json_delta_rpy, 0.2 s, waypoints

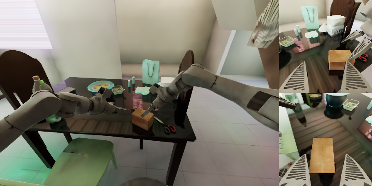R 492 -30 125, 32 49 -81, 83 -56 0, 118. L 450 136 185, 68 -46 -58, -56 -83 0, 118. Base. Camera -117 24 623, 86 0 -51, 0 -100 0

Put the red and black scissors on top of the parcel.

{"right": {"position": {"x": -4.9, "y": -17.5, "z": 5.4}, "rotation": {"roll": 2.1, "pitch": -1.3, "yaw": -0.5}, "grip": 0.60}, "left": {"position": {"x": 0.1, "y": -0.1, "z": 0.2}, "rotation": {"roll": -0.1, "pitch": 0.0, "yaw": 0.0}, "grip": 1.00}, "base": {"forward": 0.0, "left": 0.1, "turn_left": 0.0}}
